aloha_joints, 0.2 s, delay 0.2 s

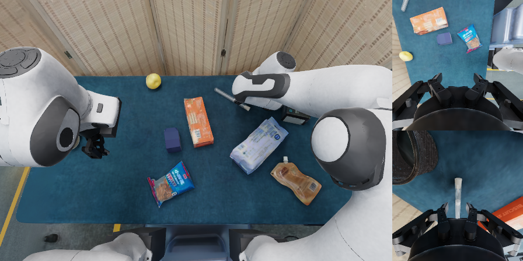R joints -20 35 23 -116 6 158 73, 644 -194 57, 18 25 -95, -81 58 0, 48. L joints -1 -41 0 -152 1 113 45, 338 252 322, 3 1 -100, -100 1 -3, 85. Camera 130 -17 875, 39 3 -92, 2 -100 -2
[-0.011, -0.708, 0.003, -2.661, 0.018, 1.980, 0.785, 1.00, -0.357, 0.611, 0.401, -2.020, 0.108, 2.766, 1.271, 0.57]

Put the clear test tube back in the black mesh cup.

[-0.011, -0.708, 0.003, -2.661, 0.018, 1.980, 0.785, 1.00, -0.339, 0.672, 0.385, -2.009, 0.094, 2.819, 1.271, 0.57]
